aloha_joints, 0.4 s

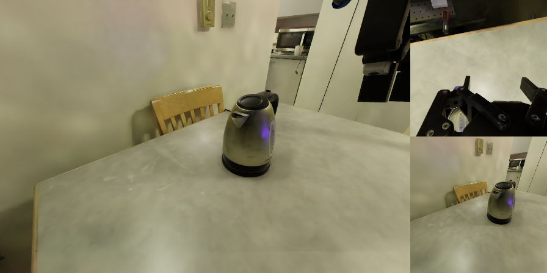R joints 8 -14 10 -136 18 114 20, 381 192 295, -21 21 -96, 24 96 16, 88. Camera 383 477 363, 65 -56 -52, -66 -76 -1
[0.144, -0.252, 0.175, -2.382, 0.321, 1.982, 0.348, 1.00]

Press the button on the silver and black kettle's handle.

[0.113, -0.207, 0.138, -2.313, 0.287, 1.971, 0.302, 0.50]
